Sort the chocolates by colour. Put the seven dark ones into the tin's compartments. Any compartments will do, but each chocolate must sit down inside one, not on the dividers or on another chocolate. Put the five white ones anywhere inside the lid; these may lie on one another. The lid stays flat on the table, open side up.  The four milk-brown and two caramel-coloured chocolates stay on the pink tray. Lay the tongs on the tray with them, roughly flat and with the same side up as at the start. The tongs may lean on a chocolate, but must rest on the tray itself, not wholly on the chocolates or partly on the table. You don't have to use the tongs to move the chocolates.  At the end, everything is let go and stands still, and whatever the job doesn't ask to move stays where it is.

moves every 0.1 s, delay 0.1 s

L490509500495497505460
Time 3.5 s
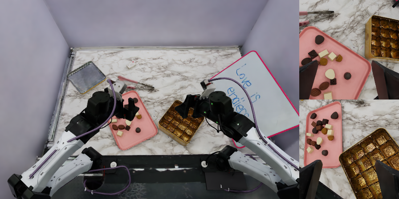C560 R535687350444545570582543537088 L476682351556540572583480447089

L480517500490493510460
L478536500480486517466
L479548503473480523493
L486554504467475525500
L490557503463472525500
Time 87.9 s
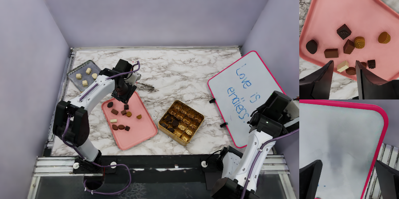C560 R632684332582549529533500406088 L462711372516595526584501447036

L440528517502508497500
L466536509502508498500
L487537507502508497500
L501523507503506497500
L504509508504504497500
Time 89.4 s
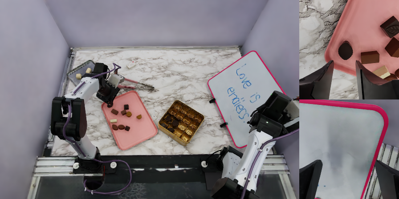C560 R632684332582549529533500406088 L443724377520594526581500441036

L500497501
L500498501
L500498500
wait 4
L499506502501500500500
L499511504502500500500
L499516504
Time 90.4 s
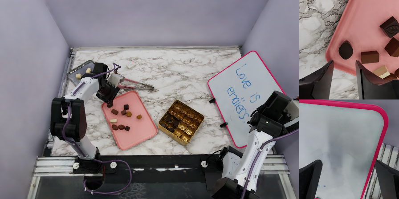C560 R632684332582549529533500406088 L443724377520594527581500441036

L499518504
L499519504
L499522503
L499522501498500500500
L498522498497500500500
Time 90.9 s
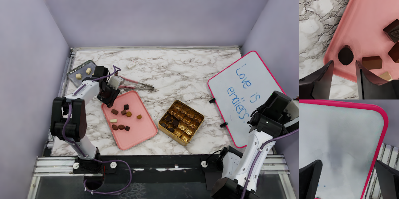C560 R632684332582549529533500406088 L443728377520593530581502441036

L498518498496500500500
L499514498497500500500
L499510500
L499510500
L499510499
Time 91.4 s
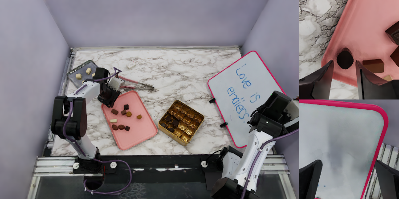C560 R632684332582549529533500406088 L443731377520594529581501441036

L499510499
L499509499
L499505499
L499502499
hold
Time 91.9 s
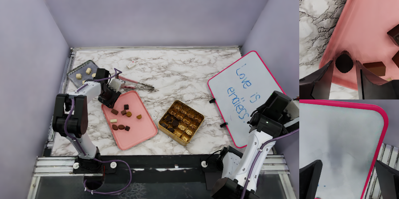C560 R632684332582549529533500406088 L443733377520594527581500441036

hold
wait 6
L499499500500500500479
L499499501500500500479
L499498501500500500485
L499498501500500500489
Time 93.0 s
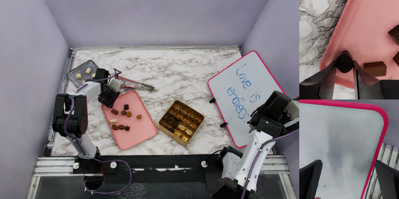C560 R632684332582549529533500406088 L443734377520594527581500441027

L500483501500500500489
L500468501500500500489
L508442498500503500490
L516419498502506500490
L542422488502511500490
L565439473500516500490
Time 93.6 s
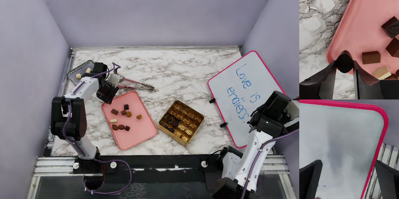C560 R632684332582549529533500406088 L444720378520594528580501440027

L582469458496519501490
L584488454494518502490
L580493460496516503490
L579492467499515502490
L581492472501515502490
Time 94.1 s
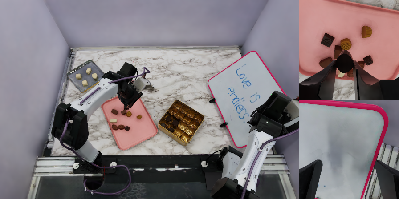C560 R632684332582549529533500406088 L477710364529594518557498418027

L582494474501515502490
L583496473501515503490
L583495473501516502490
L583496472502515502490
L582496472502514502490
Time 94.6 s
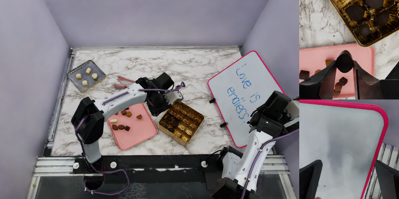C560 R632684332582549529533500406088 L511710352534594510532498405027

L578501472502512503490
L574506473501510503490
L549515480501506504490
L526522487501502504490
L505516495501499504490
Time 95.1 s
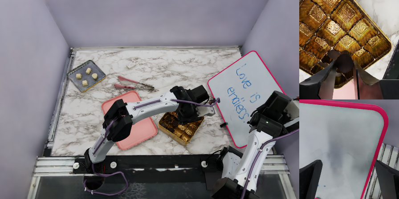C560 R632684332582549529533500406088 L541713341535593503512498401027

L500506502502497502490
L501503503502497501490
L501503503502497501490
L501503503502497501490
L501503503502497501490
L501503502502498501490
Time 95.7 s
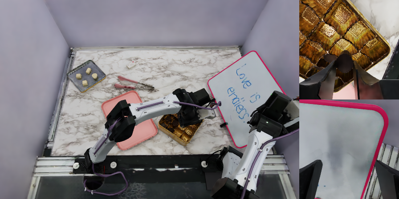C560 R632684332582549529533500406088 L541715340534594503513498401027

L501503501
L501503500
L501502499
L501501498
L501500498
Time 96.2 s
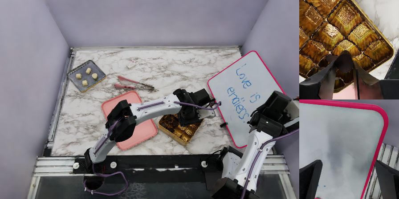C560 R632684332582549529533500406088 L541716341533594505515500401027

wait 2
L503504500501501499490
L505509500501501498490
L504514500
L503517500
L501515499500501500490
L499513499
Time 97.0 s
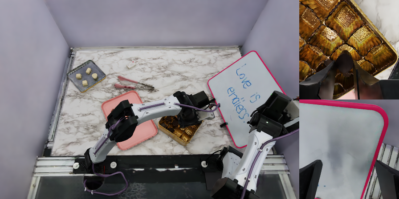C560 R632684332582549529533500406088 L541720341533594505515500401027

L499508499
L499505499
hold
L502497500
L501498500
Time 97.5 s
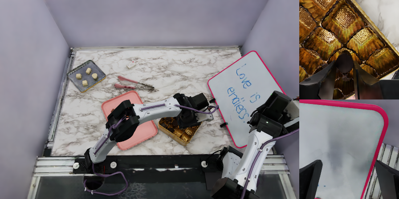C560 R632684332582549529533500406088 L541724341533594505515500401027

L500498500
L500498499
L500498499
L500498499
L500498499
L500498500
L500498500
L500498500
L500498500
L500498500500500500514
L500498500
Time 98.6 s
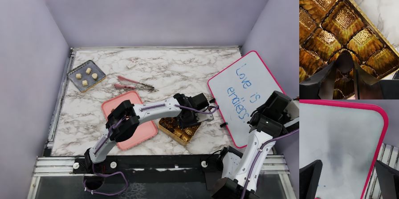C560 R632684332582549529533500406088 L541724341533594505514500401027

L499482500
L499466500500500500492
L476457500500504500491
L455452501500508499493
L427465499499513501500
